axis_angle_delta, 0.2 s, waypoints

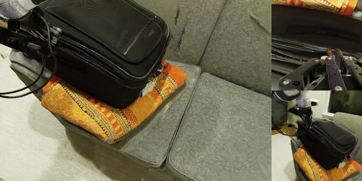R 597 92 396, 28 3 -96, -10 100 1, 11. Camera 319 -344 840, 46 25 -85, 47 -88 0

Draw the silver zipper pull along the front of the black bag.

position: 0.0 4.2 0.3; rotation: -0.20 0.35 -0.91 3.9; gripper: 0.0
